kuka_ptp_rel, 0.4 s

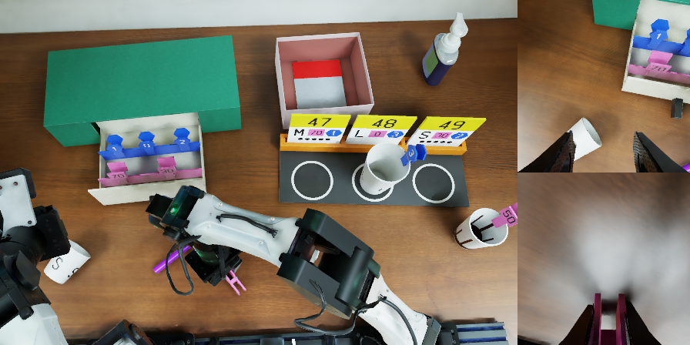R joints 62 132 100 -75 -10 22, 149 89 18, -29 -16 -94, 62 -78 -6, 17. L joints 37 52 59 -61 14 18, 212 361 241, 60 18 -78, 28 -96 0, 36. Camera 26 38 897, 35 -2 -93, -4 -100 1

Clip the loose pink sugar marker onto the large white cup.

R: PTP_REL {A1 0.04, A2 0.00, A3 1.48, A4 -1.56, A5 -0.01, A6 0.03}
R: GRIP(10.4)
L: GRIP(37.4)
